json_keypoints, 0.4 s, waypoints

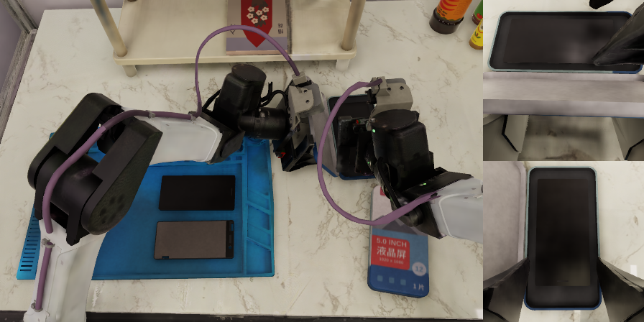R 367 -176 41, 83 7 -56, 9 -100 1, 76. L 392 -90 20, 12 -93 -35, -99 -13 1, 85. Camera 1 1 701, 45 6 -89, 3 -100 -5
{"right": {"points": [267.8, -184.2, 107.6, 362.7, -127.7, 40.4, 371.4, -223.3, 40.9]}, "left": {"points": [378.0, 21.4, 61.9, 340.0, -96.9, 20.4, 444.5, -83.2, 19.5]}}

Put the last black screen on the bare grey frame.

{"right": {"points": [267.8, -184.1, 100.3, 362.6, -127.4, 33.1, 371.2, -223.7, 33.5]}, "left": {"points": [377.0, 21.4, 61.8, 339.7, -97.2, 20.0, 444.7, -82.8, 19.5]}}
